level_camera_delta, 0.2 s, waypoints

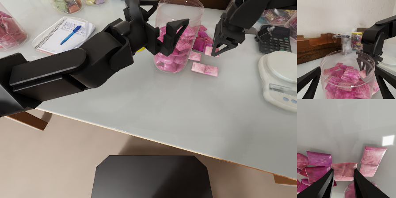R 230 310 367, -12 99 5, -28 1 -96, 32. L 50 174 327, 76 -10 64, 65 0 -76, 97. Base. Camera 357, 1 87 49, 100 -1 0

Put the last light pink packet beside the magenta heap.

R500511498499500500489 L500500500500500500498 B500500500
